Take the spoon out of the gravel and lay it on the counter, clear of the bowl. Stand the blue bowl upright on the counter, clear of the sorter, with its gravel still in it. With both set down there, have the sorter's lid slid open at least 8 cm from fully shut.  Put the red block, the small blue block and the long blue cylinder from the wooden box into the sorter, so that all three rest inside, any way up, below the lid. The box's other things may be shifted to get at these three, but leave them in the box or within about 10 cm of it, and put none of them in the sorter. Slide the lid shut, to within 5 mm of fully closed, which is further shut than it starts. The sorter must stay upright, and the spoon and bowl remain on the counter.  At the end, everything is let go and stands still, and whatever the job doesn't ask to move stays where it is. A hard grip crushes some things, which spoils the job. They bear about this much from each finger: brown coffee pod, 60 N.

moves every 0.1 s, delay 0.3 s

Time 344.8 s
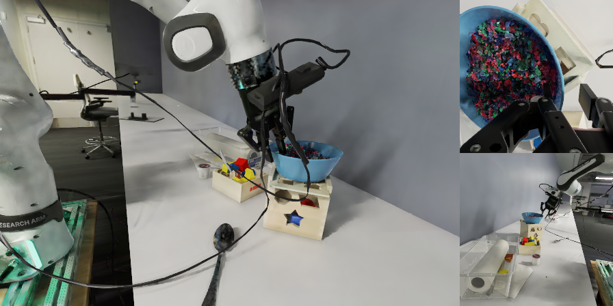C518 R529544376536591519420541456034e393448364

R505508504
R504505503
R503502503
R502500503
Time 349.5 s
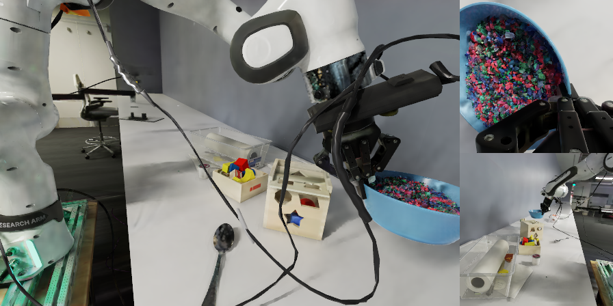C518 R561548338540591493410540514003e424457370

R506524495500502496497
R504528495500502496497
R503521495500501496497
R502523495500501496497
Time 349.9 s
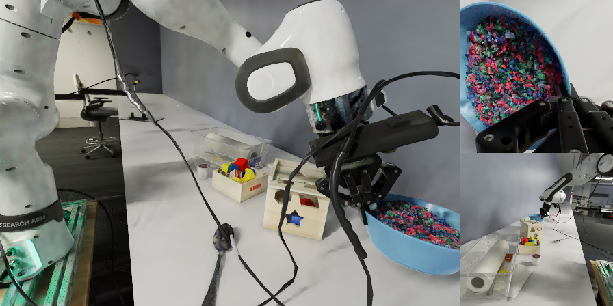C518 R563559337539592492410540517003e431461371

R502520495500501496497
R501518495500500495497
R501510495500500495497
R501507495500500496497
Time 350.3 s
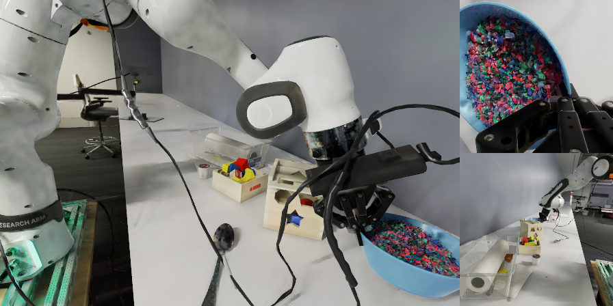C518 R564570337539592491410540517003e435464372

R501503495500500496497
R502501496501500496497
R502500496501501495497
R502496496500501496497
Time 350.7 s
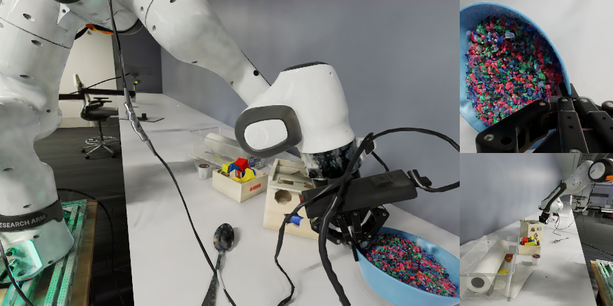C518 R564577337539592491410540517003e439467372

R500498496500501496497
R499500497500500497498
R499503497
R498505497
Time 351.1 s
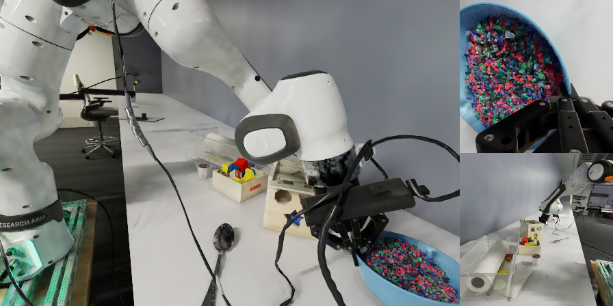C518 R564579336540591492411541518003e440468371

R498504497
R497503497
R496502497500501499528
R496502497500501499528
